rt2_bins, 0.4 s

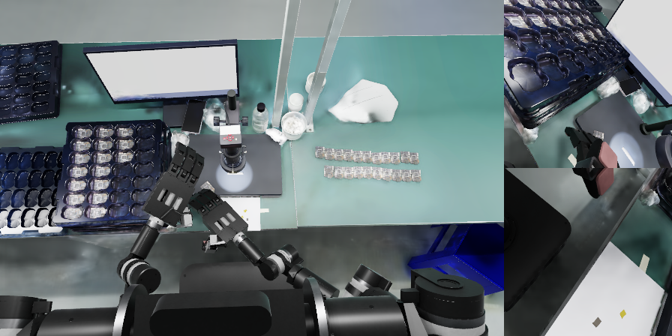R 318 100 53, -13 95 -27, 82 -5 -57, 117, tips -36 85 167, 68 209 226, 64 237 201, 63 256 169. L 425 166 262, 23 -68 -70, -96 -29 -4, 118, tips -31 -92 165, 54 -217 211, 51 -244 186, 49 -262 153. Camera 60 -48 1466, 34 -2 -94, -4 -100 1

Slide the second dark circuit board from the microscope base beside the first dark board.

0 132 124 121 128 128 128 0 128 128 128 128 128 128 128 128 128 128 128 128 128 128 128 128 128 128 10 128 128 128 128 128 128 128 128 128 128 128 128
